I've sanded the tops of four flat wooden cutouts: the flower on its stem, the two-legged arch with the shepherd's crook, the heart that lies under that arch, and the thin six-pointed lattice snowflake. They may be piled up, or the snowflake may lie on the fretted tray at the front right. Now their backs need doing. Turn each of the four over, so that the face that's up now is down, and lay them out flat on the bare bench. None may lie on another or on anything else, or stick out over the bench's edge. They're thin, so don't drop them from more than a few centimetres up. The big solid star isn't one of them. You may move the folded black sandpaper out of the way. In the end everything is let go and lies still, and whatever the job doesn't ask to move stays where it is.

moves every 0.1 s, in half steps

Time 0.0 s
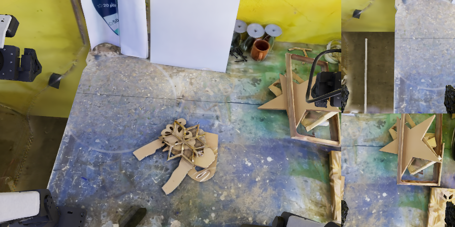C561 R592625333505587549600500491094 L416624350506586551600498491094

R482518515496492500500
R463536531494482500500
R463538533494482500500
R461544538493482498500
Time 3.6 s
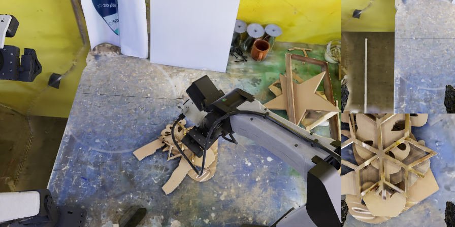C561 R524684332485598516568499573094 L416624350506586551600498491094

R501530480492494490500
R503528480492494490500
R503526480492494490500
R503528480491494488500
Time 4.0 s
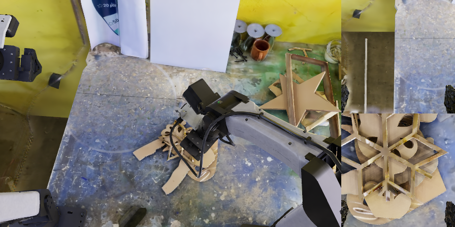C561 R523687330487598513567499575094 L416624350506586551600498491094

R502528478491494488500
R506524481494494489500
R507518485495496491500
R510514488497498493500
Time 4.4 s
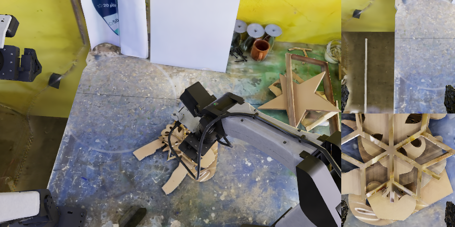C561 R523688329488599511565500576094 L416624350506586551600498491094

R509512490497498493500
R509512490497498493500
R509510490497498493500
R509510490495498493500
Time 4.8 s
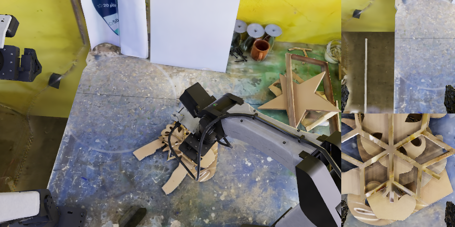C561 R523689329489599511565499576094 L416624350506586551600498491094

R507508491496498495500
R506506493
R505502496
R503502497
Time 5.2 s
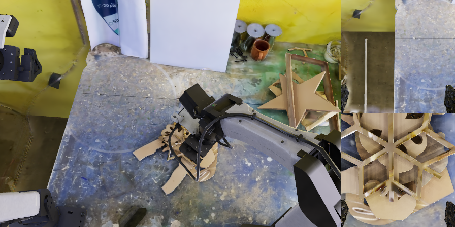C561 R523690328490599510565499576094 L416624350506586551600498491094

hold
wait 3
R500510496497500497500
R499520492492500495500
R498528490488502492500
